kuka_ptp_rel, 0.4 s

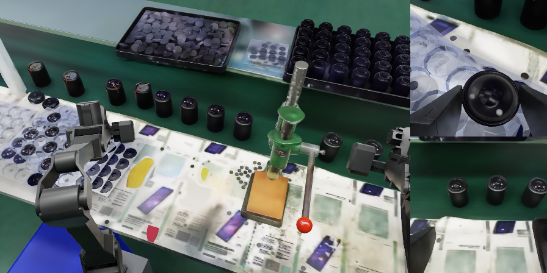R joints 1 70 75 -44 0 0, 354 -277 284, 77 1 -64, 1 -100 0, 86. L joints 29 86 43 4 0 1, 359 474 101, 69 36 -63, 47 -89 0, 41. Camera -188 -36 891, 61 21 -77, 32 -95 0

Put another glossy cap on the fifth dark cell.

L: PTP_REL {A1 -6.63, A2 18.11, A3 21.15, A4 -2.91, A5 -0.48, A6 -0.28}
L: GRIP(36.2)
